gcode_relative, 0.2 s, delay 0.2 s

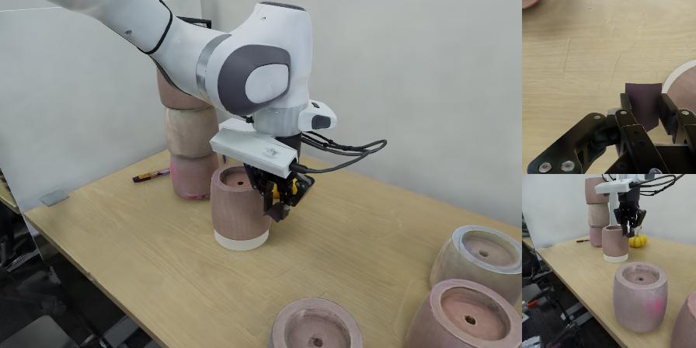R 503 -91 167, 0 2 -100, 0 100 2, 31. Camera 76 -368 556, 69 50 -52, 59 -81 0

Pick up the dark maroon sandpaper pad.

G91 G1 X10.7 Y26.3 Z5.8 A-0.1 B-0.7 C-0.2 S0.4
